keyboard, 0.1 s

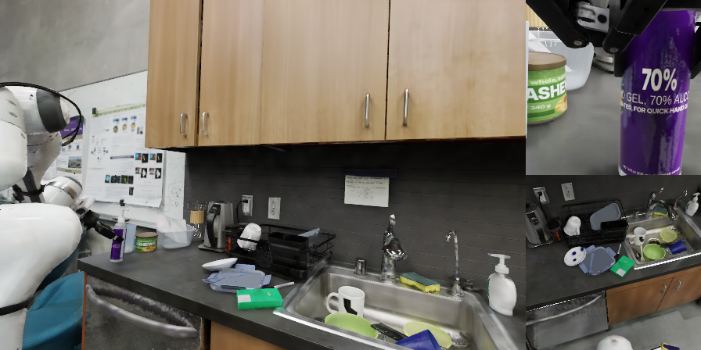R -579 277 1045, 65 61 46, 59 -1 -81, 46. Camera 504, 0 0 100, 100 -4 0

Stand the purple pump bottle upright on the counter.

> f2 x40
